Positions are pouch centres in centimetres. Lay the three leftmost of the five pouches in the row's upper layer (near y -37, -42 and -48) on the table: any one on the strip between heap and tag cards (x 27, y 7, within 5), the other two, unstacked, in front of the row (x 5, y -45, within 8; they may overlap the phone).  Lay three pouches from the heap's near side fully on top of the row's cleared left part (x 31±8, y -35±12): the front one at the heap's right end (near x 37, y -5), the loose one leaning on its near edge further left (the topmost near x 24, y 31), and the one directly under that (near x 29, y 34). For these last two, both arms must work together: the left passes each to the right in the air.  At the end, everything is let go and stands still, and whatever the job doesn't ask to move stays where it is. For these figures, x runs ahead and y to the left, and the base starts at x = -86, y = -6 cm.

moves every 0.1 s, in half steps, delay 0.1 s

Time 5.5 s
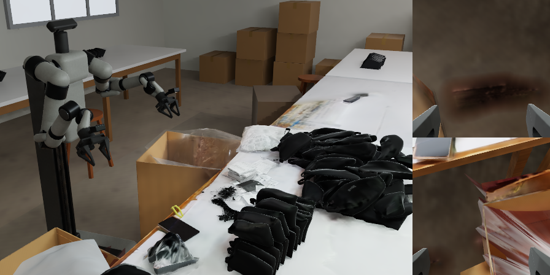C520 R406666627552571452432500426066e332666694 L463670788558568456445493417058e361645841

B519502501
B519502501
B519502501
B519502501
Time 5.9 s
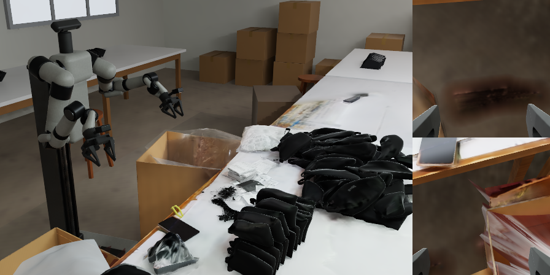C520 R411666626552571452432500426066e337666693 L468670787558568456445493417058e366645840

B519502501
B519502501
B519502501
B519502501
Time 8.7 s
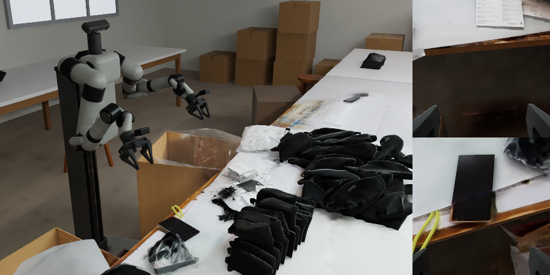C520 R447666619553571453433500425066e373666684 L502670780559568457447493416058e399645832

B519502501
B519502501
B519502501
B519502501
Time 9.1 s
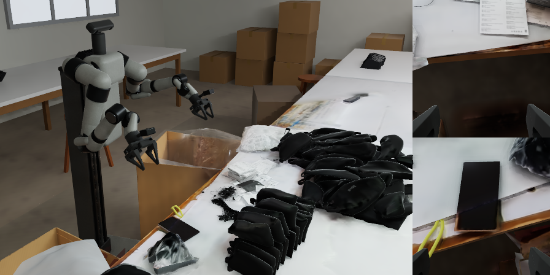C520 R453666618553571453434500425066e378666683 L507670779559568457447493416058e404645831

B519502501
B519502502
B519502501
B519502501
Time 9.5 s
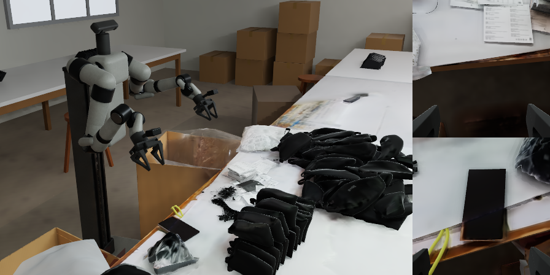C520 R458666617553571453434500425066e383666682 L512670778559568457447493416058e409645830

B519502501
B519502501
B520502501
B520502501
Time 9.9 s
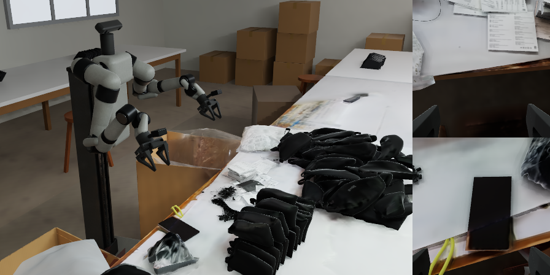C520 R463666616553571453434500425066e388666681 L517670777559568457447493415058e414645829

B520502501
B519502502
B519502501
B519502501
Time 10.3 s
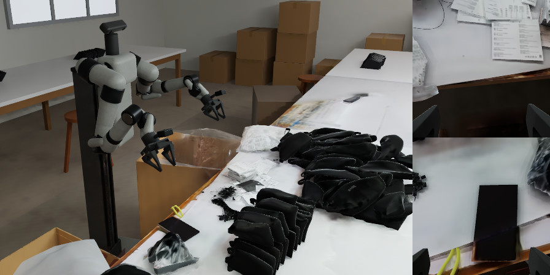C520 R468666615553571453434500425066e393666679 L522670777559568457447493415058e419645828

B519502501
B519502501
B519502501
B519502501
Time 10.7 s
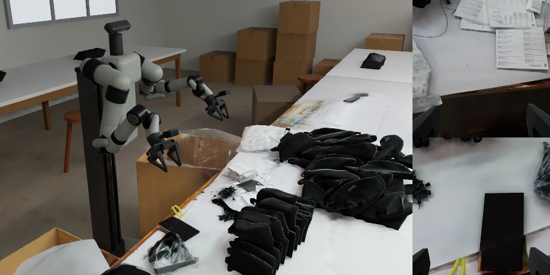C520 R473666614553571453434500425066e398666678 L527670776559568457447493415058e423645827

B519502501
B519502501
B519502501
B519502501
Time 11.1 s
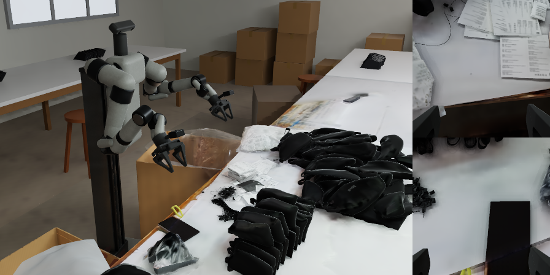C520 R479666613553571453434500425066e403666677 L532670775560568457448493415058e428645825

B519502502
B520502502
B520502501
B520502501
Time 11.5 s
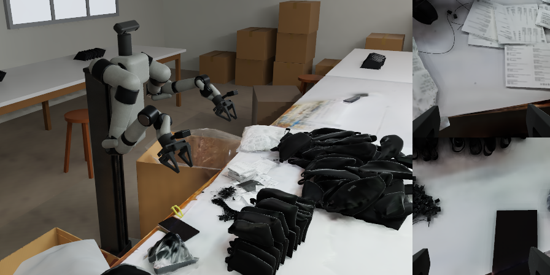C520 R484666612553571454435500424066e408666676 L536670774560568457448493415058e433645824

B519502501
B519502501
B519502501
B519502501
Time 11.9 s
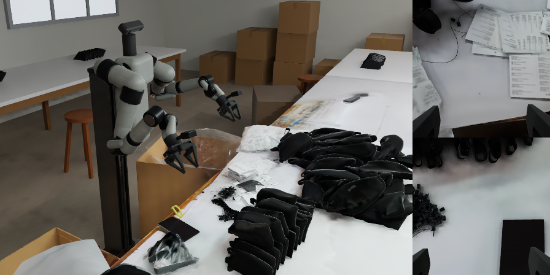C520 R489666611553571454435500424066e413666675 L541670773560568458448493415058e438645823

B519502501
B519502501
B519502501
B519502501
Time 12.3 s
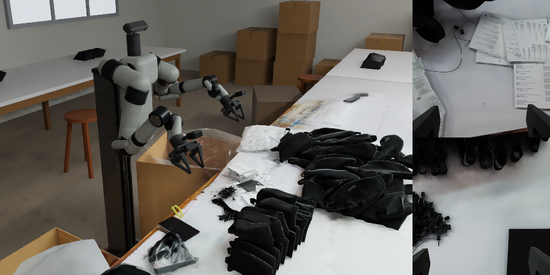C520 R494666610554571454435500424066e418666674 L546670772560568458448493415058e442645822

B519502501
B519502501
B519502501
B520502501
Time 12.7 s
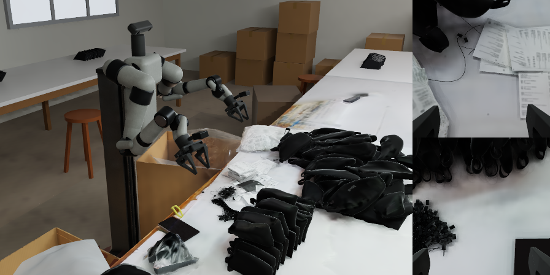C520 R500666609554571454435500424066e424666673 L551670772560568458448493415058e447645821

B520502501
B520502501
B519502501
B519502501
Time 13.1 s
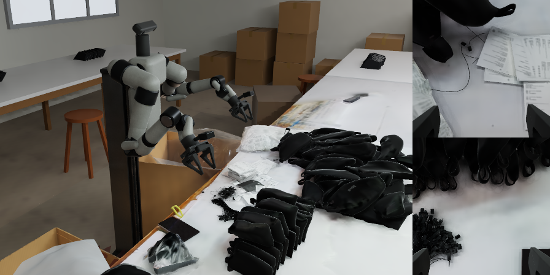C520 R505666608554571454435500424066e429666672 L556670771560568458448493415058e452645820

B519502501
B519502501
B519502502
B519502502
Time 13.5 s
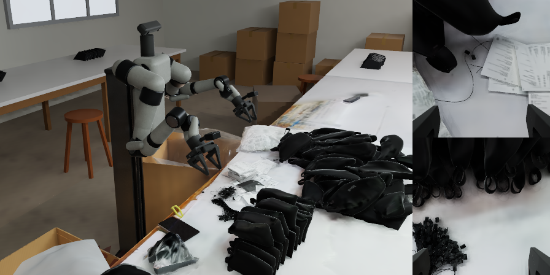C520 R510666607554571454435500424066e434666671 L561670770560568458449493414058e457645819

B519502501
B519502501
B520502501
B520502501
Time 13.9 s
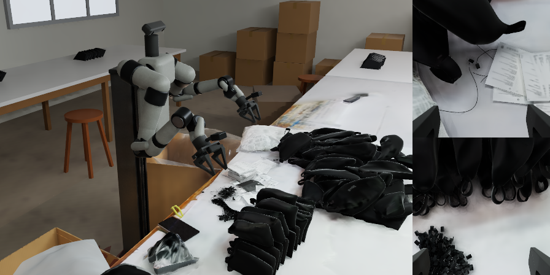C520 R515666606554571454436500424066e439666670 L566670769560568458449493414058e462645818

B520502501
B519502501
B519502501
B519502501
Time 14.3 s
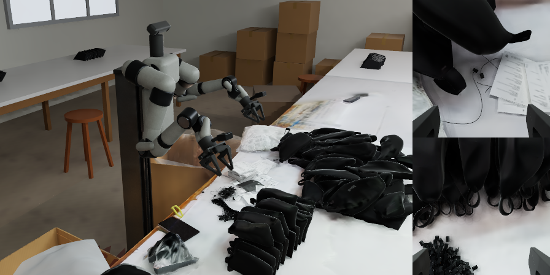C520 R521666606554571454436500423066e444666669 L571670768560568458449493414058e467645817

B519502501
B519501501
B519501501
B519502501
